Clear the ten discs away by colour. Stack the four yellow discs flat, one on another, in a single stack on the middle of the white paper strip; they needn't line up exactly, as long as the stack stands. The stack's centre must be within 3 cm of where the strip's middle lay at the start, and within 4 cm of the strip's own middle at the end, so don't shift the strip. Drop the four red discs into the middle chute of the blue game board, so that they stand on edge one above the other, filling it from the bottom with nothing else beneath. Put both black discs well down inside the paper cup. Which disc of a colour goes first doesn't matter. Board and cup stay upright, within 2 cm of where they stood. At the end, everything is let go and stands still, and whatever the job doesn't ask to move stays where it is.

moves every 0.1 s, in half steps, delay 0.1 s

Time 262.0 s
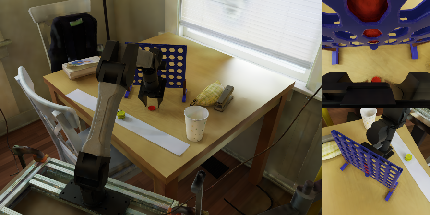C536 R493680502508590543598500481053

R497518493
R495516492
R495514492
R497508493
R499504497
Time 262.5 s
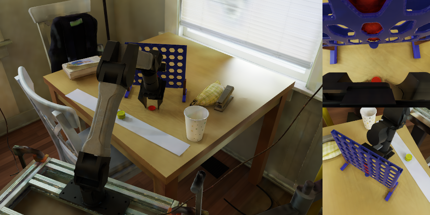C536 R492681501508591542598500481053

R499504497
R499504497502500501460
R499504497500500500460
R502504497500500500472
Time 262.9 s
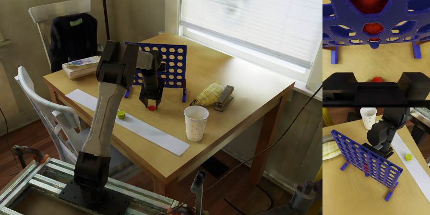C536 R492681501507590542598501481034

R502504494498500499485
R502504494498500499485
R502504494498500499485
R502504494
R502504494
R502504494
R502504494
R502504494
R502504494
R502504494
R502504494
R507458504509500497490
R508412513519500493490
R508384513526500493490
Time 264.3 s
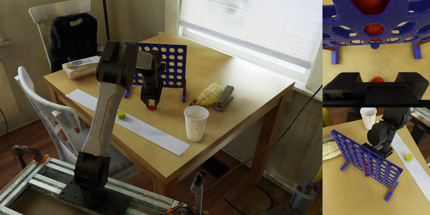C536 R492681501507590543598501482028

R509356515532500492490
R507344519544500491490
R506350520554498490490
R503368517559498491490
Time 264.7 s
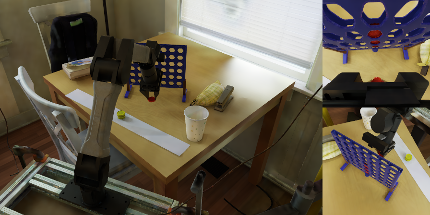C536 R492668501511584553598499481028

R503378521561496490490
R507378529566496490490
R510372533569496490490
R510364535571496489490
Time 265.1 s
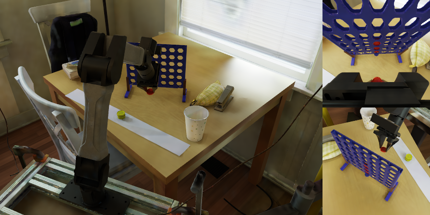C536 R491657500513568572598499483028

R509358534571496489490
R507358533573496490490
R507358529571496489490
R505360525571496489490
